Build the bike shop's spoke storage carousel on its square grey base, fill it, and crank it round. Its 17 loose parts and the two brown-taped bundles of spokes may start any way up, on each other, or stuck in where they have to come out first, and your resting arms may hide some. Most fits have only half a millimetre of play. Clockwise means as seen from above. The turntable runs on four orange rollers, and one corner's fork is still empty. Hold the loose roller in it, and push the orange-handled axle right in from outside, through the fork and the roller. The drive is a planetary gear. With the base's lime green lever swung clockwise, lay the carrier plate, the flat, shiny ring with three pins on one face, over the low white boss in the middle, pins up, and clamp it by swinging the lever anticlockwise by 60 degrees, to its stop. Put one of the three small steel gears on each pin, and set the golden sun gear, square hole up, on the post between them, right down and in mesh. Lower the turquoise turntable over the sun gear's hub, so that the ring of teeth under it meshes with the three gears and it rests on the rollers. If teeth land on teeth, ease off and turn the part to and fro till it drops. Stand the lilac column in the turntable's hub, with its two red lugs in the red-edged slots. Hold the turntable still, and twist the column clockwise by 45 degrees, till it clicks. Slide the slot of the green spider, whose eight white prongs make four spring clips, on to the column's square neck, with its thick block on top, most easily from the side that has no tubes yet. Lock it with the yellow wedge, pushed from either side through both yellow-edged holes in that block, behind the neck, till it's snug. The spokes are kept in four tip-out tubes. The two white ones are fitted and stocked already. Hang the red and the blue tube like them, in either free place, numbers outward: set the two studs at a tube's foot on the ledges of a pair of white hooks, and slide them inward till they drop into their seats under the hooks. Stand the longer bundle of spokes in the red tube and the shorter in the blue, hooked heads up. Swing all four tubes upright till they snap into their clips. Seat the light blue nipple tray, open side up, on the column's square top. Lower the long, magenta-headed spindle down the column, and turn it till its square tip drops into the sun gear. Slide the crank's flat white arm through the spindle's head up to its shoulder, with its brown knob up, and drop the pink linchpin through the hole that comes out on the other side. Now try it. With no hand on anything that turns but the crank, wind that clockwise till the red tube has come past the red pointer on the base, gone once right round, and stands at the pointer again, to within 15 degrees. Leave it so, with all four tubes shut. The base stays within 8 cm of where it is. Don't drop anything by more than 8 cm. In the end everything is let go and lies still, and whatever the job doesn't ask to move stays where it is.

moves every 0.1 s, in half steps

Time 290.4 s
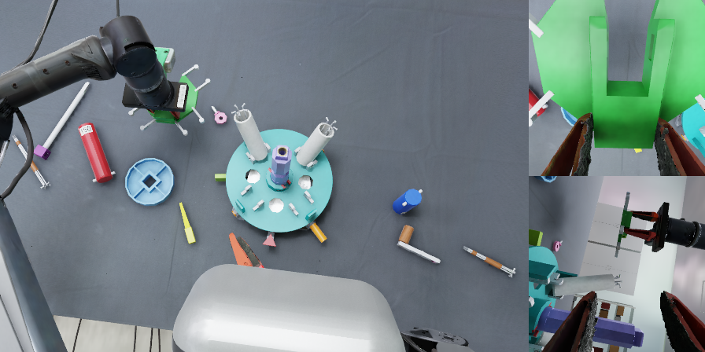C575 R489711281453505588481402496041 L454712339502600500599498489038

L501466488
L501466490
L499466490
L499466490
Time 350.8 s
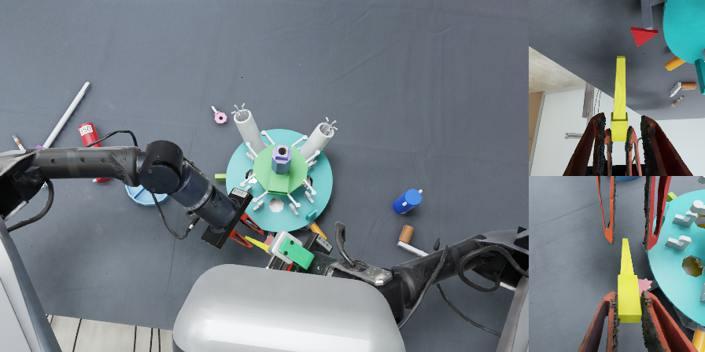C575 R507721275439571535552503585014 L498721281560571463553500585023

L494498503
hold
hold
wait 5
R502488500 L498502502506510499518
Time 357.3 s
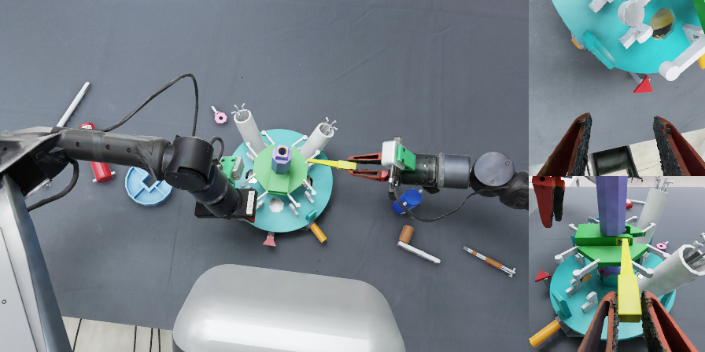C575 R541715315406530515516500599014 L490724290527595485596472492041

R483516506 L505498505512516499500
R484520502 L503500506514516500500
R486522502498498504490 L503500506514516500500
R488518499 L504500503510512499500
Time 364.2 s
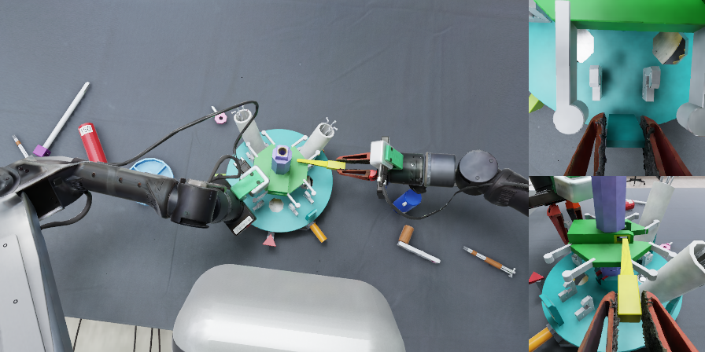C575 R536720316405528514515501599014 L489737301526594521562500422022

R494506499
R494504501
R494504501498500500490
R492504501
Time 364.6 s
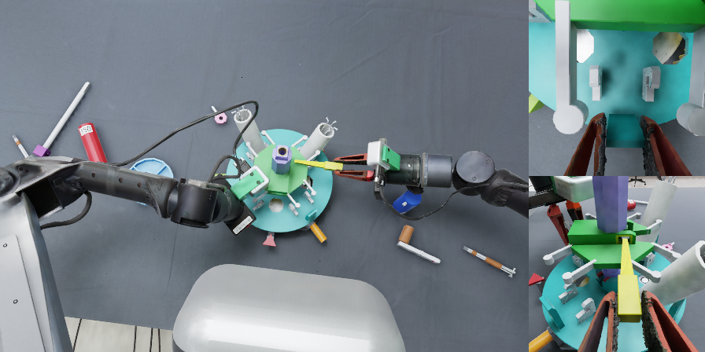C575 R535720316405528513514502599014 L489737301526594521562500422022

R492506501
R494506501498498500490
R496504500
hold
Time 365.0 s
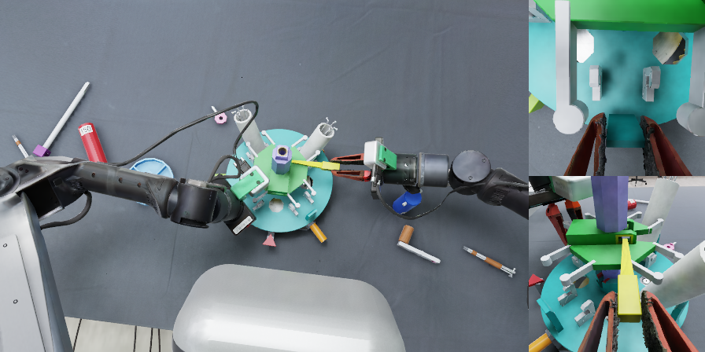C575 R534721316405528513514502599014 L489737301526594521562500422022

R498500500
R496500500
R494500501
R492500501
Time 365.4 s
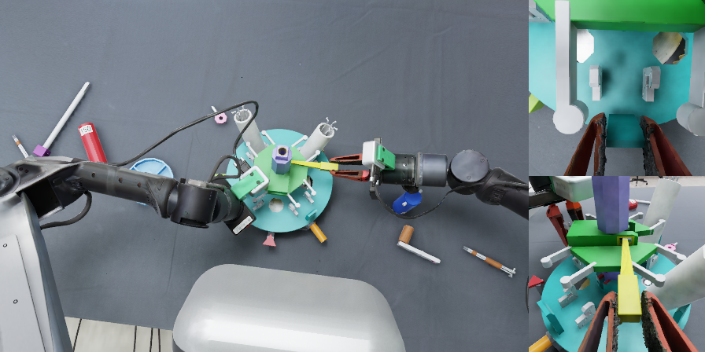C575 R533721316405528512514503599014 L489737301526594521562500422022

R492500501
R492500503
R492498503
R492500503
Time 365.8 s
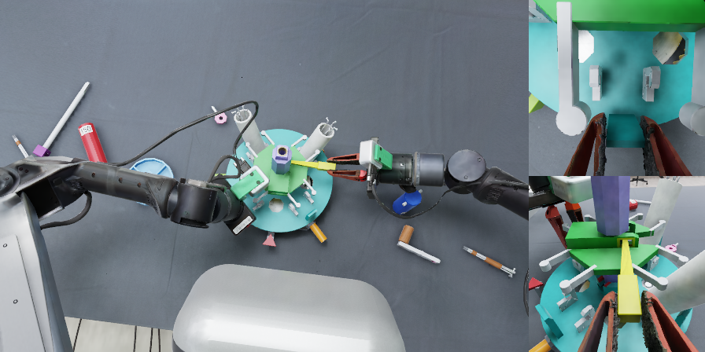C575 R532721316405528512514503599014 L489737301526594521562500422022

R490500503
R492500503
R490500503
R488500503
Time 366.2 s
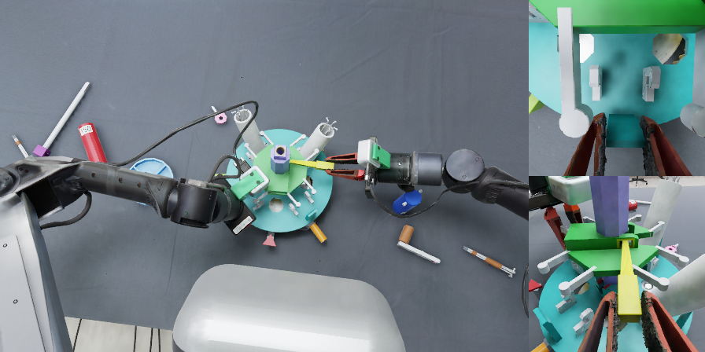C575 R531721316405528512514503599014 L489737301526594521562500422022

R486500502
R488500501
R492500501
R492500501
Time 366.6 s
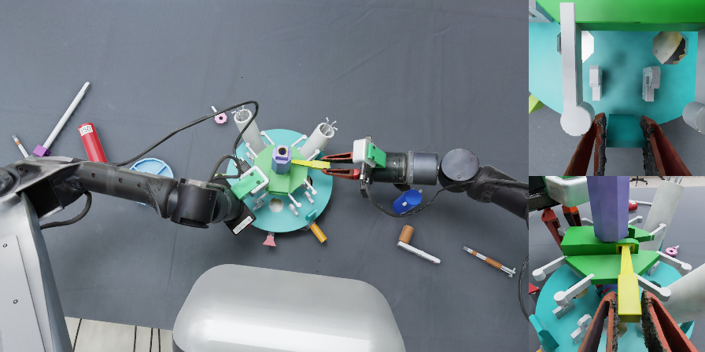C575 R529721317405528512514503599014 L489737301526594521562500422022

R492500501
R490500501
R490500501
R490498501
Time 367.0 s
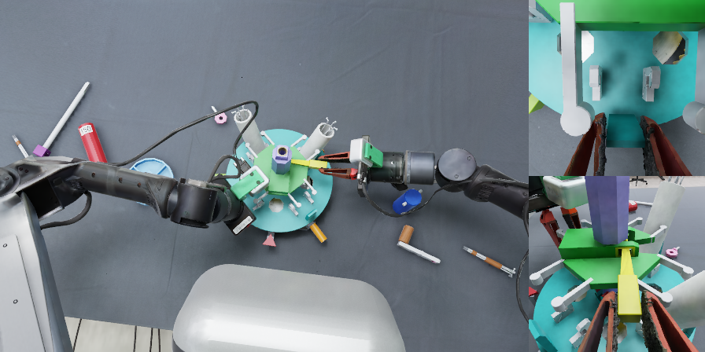C575 R528721317405528512514503599014 L489737301526594521562500422022

R490498501
R490500501
R490500501
R490500499
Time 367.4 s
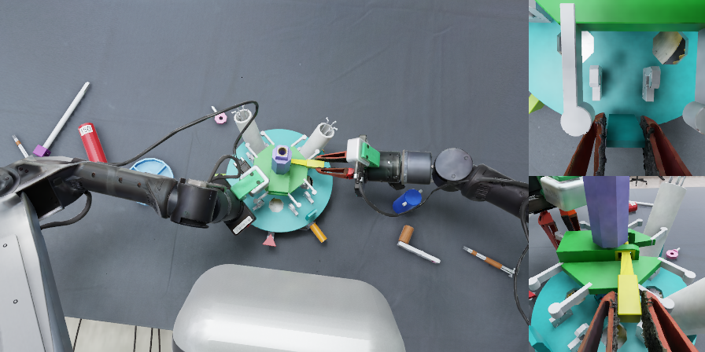C575 R527721317405528513514503599014 L489737301526594521562500422022

R490500499
R490498499
R490500499
R488500499
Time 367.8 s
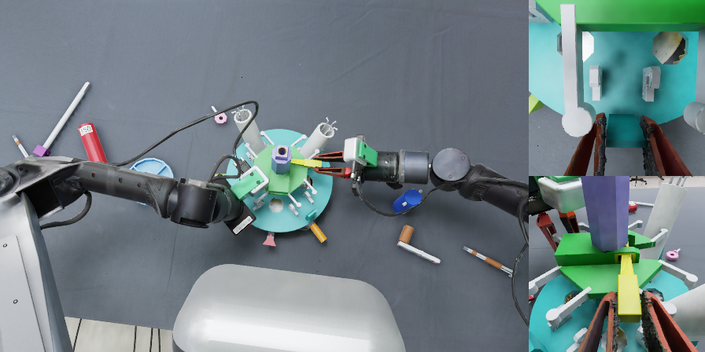C575 R525721317405528513514503599014 L489737301526594521562500422022

R488500499
R488500499
R490500499
R490500499
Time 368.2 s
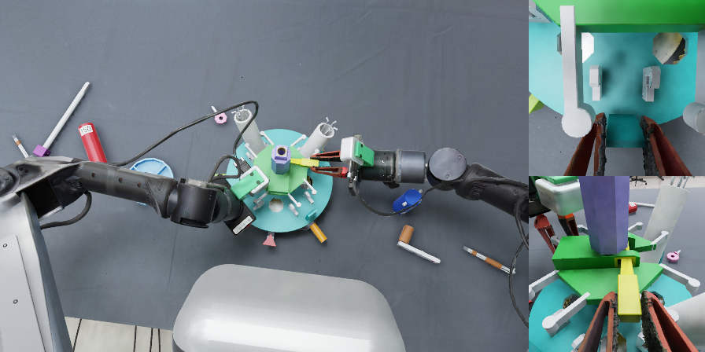C575 R524721318405528513514503599014 L489737301526594521562500422022

R488500499
R488500499
R488500499
R492500499
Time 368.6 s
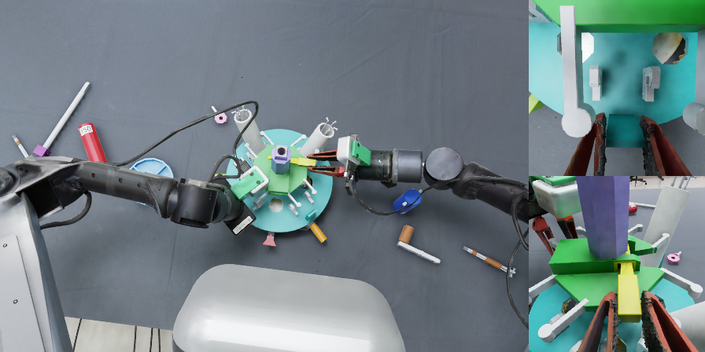C575 R523721318405528513514503599014 L489737301526594521562500422022

R496500498
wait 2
R494500499
R492498499
R490498499
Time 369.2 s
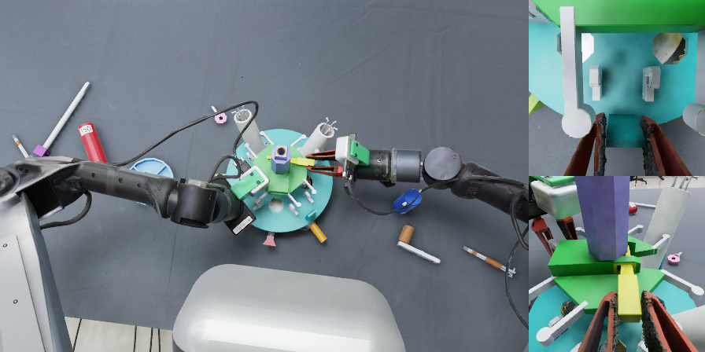C575 R522721318405529513514503599014 L489737301526594521562500422022

R490498499
R488498499
R488498497
R486498498
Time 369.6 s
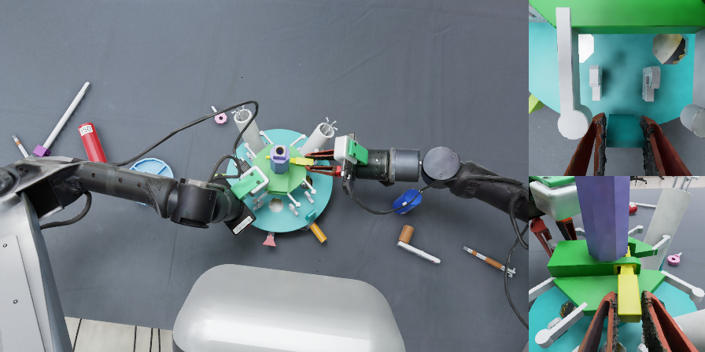C575 R522721318405529513514503599014 L489737301526594521562500422022

R484498498
R482498498
R480498498
R478498499
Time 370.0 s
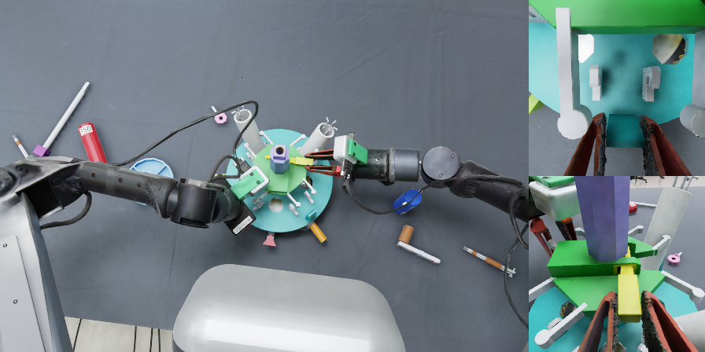C575 R521721318405529513514503599014 L489737301526594521562500422022

R476498499
R474498499
R500500500500500500490
hold
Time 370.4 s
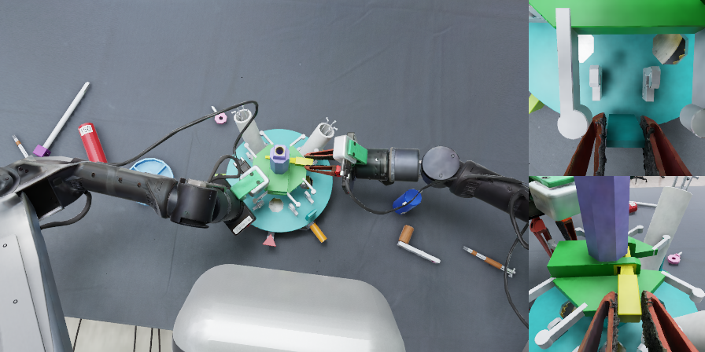C575 R521721318405530513514503599014 L489737301526594521562500422022

hold
hold
R498500500500500500521 L500500500500500500520
R498500500500500500521 L500500500500500500520
R498500500500500500516 L500500498500500500517
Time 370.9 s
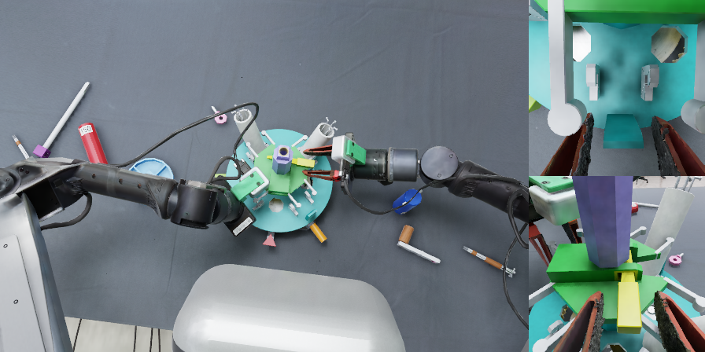C575 R521721318405529512514503599033 L489738300527594521562500421039

L500496502
L500496502
L500496502
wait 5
R508498499 L496488498498498500511
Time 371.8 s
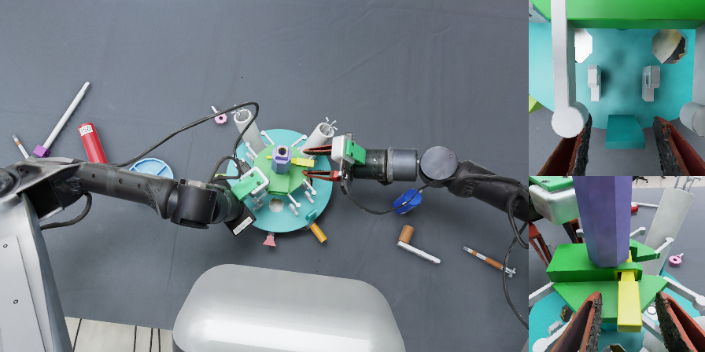C575 R521721318405529512514503599034 L489737301526594521562500421043

R516498496500500498500 L493476495498498498511
R524496495500500496500 L493470495498500498506
R528496497501498494500 L489470495498500498500
R528494497 L491470495496498498500
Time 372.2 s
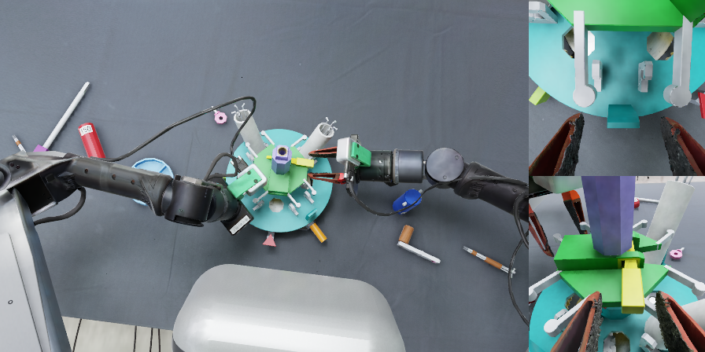C575 R524721317406532512513503599034 L488732300527594519562498422051

R526492499502498496500 L491468495
R520494500 L494478497498500498500
R524496497501498492500 L498482498493498495500
R530498494501498488500 L498484498489496493500
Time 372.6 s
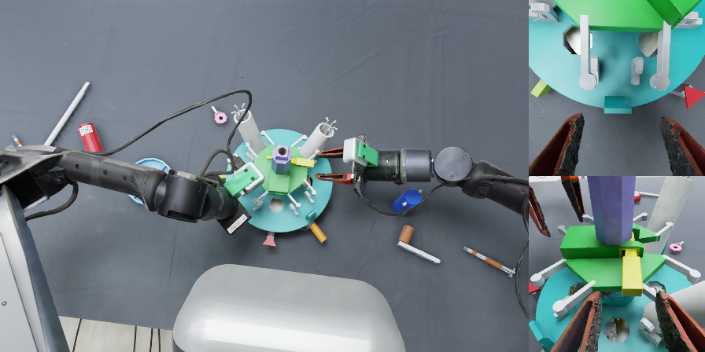C575 R527721316407535511512503599034 L488728298529594516562494422051

R536498496502496486500 L496480502489496493500
R538498495502496484500 L495480507487496494500
R534498496502496486500 L495482507487496494500
R534496496502496486500 L495482509489494493500
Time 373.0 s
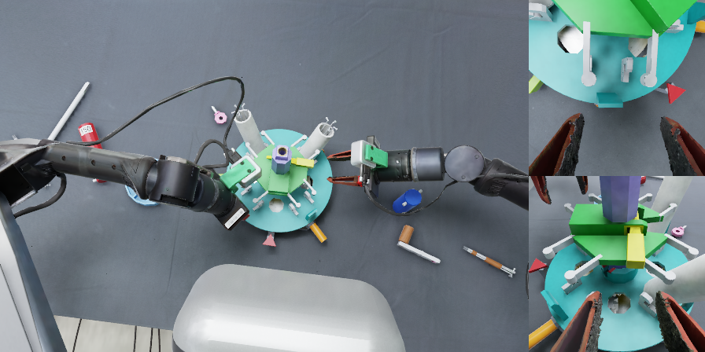C575 R533722315410543508510501599034 L488724298533594509563485424051

R536498496502496484500 L497482506487494494500
R535498494502496484500 L497482506487494492500
R535498494502496484500 L497482508487494492500
R526498497503496488500 L495488507491494495500
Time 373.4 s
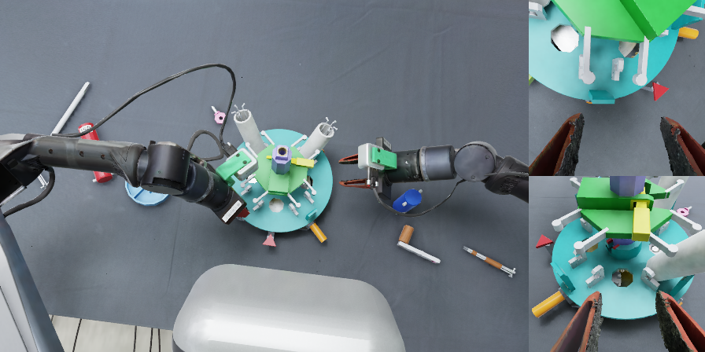C575 R538722313415553506508500600034 L488721298538592501564474427051

R526498497503496488500 L495488509491494495500
R530500494500496486500 L498484504487496494500
R535498494500496484500 L497482506485494494500
R536498496502496484500 L497482508487494492500
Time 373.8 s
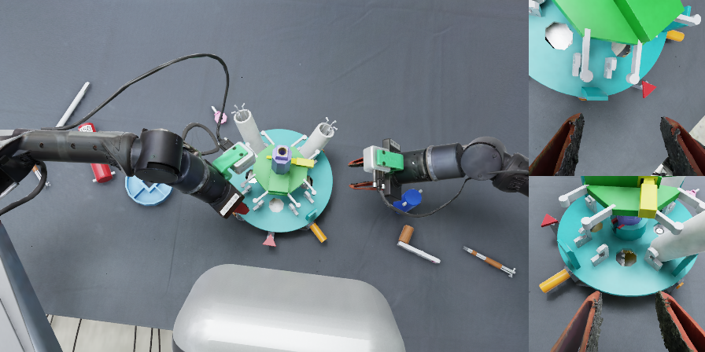C575 R544723312421562504504499600034 L489717298543590493564465432051

R526496497503498488500 L497488506491496493500
R526498497501498488500 L497488506489494495500
R532500494500496486500 L498484504487494494500
R535500494502496484500 L499482508487494492500
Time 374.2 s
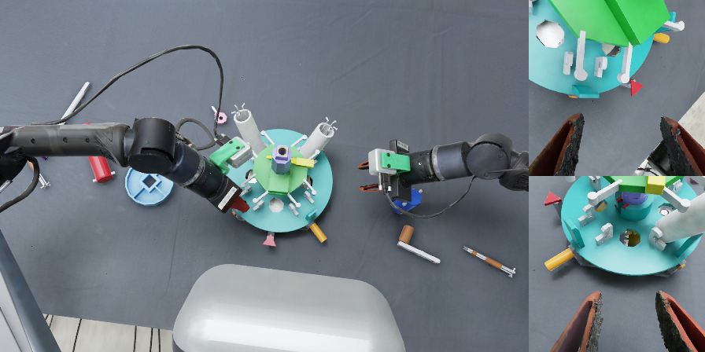C575 R549724311427569502502499600034 L489715298547587487564456436051

R535498494502496484500 L497482508487494492500
R526496495501496490500 L497488508491496495500
R526498497501496488500 L499486506489496495500
R530500494502496486500 L498484504487496494500
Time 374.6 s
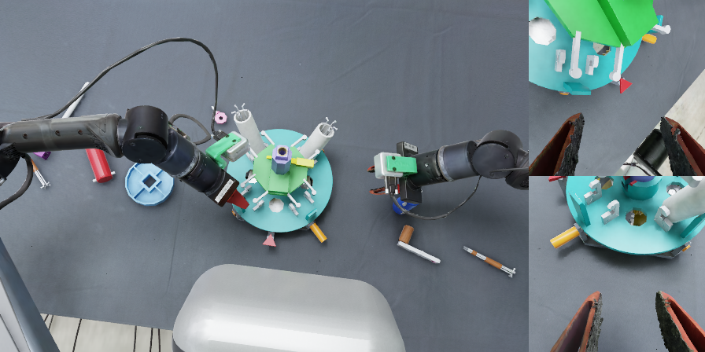C575 R554725310434575501499498600034 L489712298551584481563449441051

R534500494502496484500 L499482506487494492500
R535500494500496484500 L497482506487492492500
R528498497501498488500 L497488506489494495500
R526496497501498488500 L497488508489496495500
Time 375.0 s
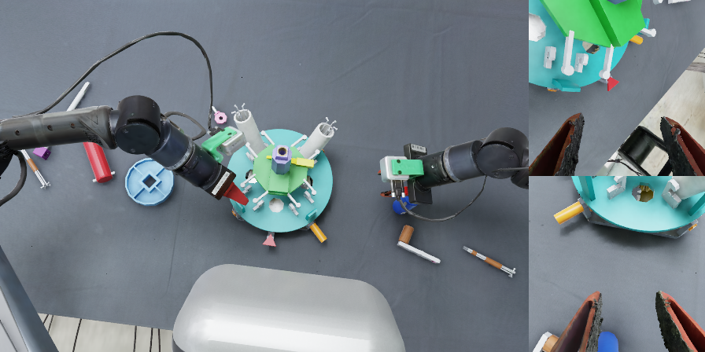C575 R559725308441581499497498600034 L489709299555580475562441448051

R532498494500496486500 L501484506487496494500
R534500494502496484500 L501482506487494492500
R535500494502496484500 L499482506487494492500
R526498495501496488500 L497488506491494495500
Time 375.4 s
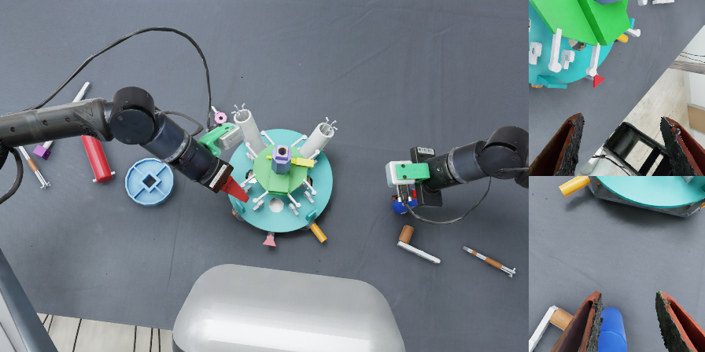C575 R564726307449586498494498600034 L489706298559575470559434454051

R526498495501498488500 L499488508489494495500
R530500494500496486500 L499484506487496494500
R535500494502496484500 L499482506487494492500
R535498494502496484500 L499482506487494492500
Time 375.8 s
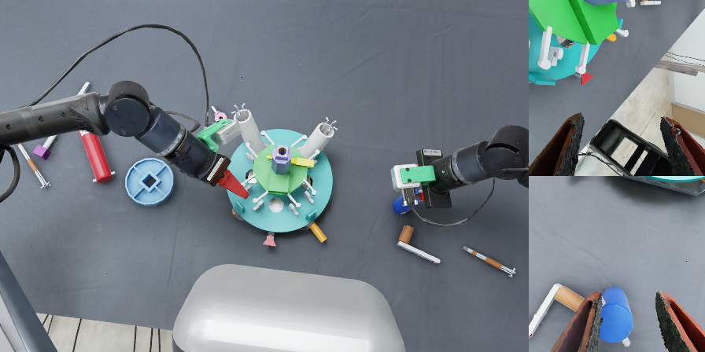C575 R569727306457590497491499600034 L489703299563570465558428461051

R526498495501498488500 L499488506489496495500
R526500495501498488500 L499488506489496495500
R528504495500496486500 L500484504487496494500
R531506492500496484500 L498484504485494492500
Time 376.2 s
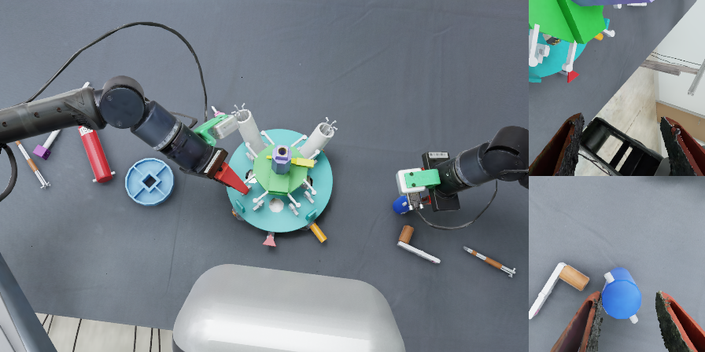C575 R574728305465594497489499599034 L490699299567563462555423468051

R533508492500496482500 L498484504485494492500
R523504493501496488500 L497490504489496495500
R510504497 L497486506487496494500
R504508498 L498476504478494489500
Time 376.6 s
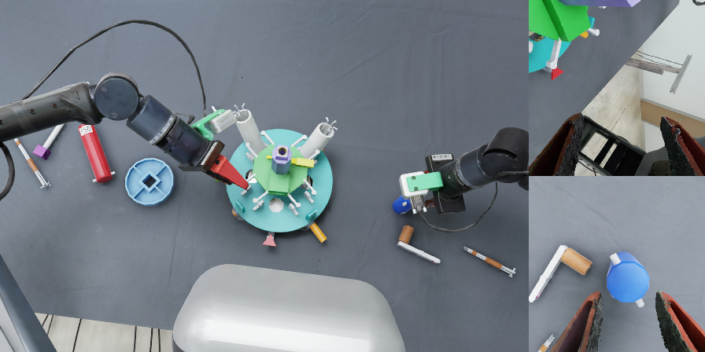C575 R577729304473596497487500599034 L490695300571557458551418476051

R502508498 L498480504481494490500
R502506498 L497482504481494490500
L497476504476492489500
L497480504479492491500
